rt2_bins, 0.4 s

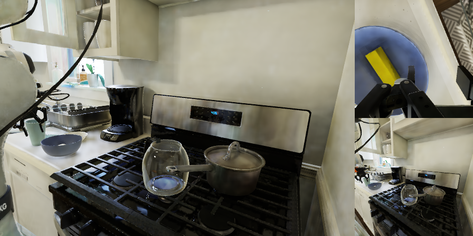R 305 448 130, 17 -10 -98, -86 47 -20, 52. Camera -78 -452 390, 85 47 -22, 49 -87 4

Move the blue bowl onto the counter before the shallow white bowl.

0 128 128 129 128 128 128 104
